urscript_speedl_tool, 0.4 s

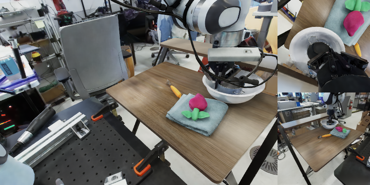R 260 361 529, -3 100 2, -97 -3 25, 5. Camera 419, -8 55 83, 99 14 0

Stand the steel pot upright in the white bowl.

speedl(in_tool([-0.011, 0.002, 0.018, -0.01, 0.01, -0.01]), a=5)
rq_move(255)
